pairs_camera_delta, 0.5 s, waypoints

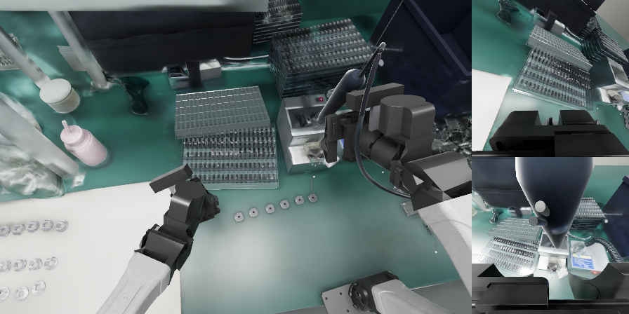R 233 -34 611, -22 -41 89, 96 -23 13, 74. L -61 113 704, 15 -38 91, 87 -38 -31, 5. Camera 788, 0 -41 -91

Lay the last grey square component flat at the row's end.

R: rotation rx=-0.1 ry=+0.0 rz=+0.0 | L: position x=+14 y=+55 z=+8 rotation rx=+2.1 ry=+10.7 rz=-6.9 grip=-5
